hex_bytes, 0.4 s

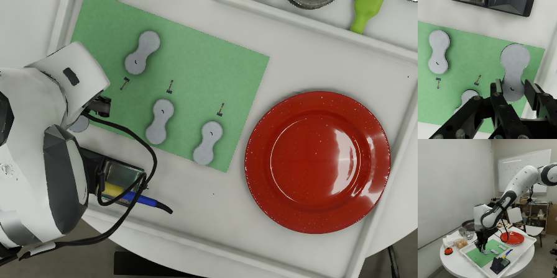R -219 757 -50, -2 100 -1, -99 -2 14, 34. Camera 855, -3 99 -15, 100 3 0

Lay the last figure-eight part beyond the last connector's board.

7EF84E9A37F780A7CCFFD
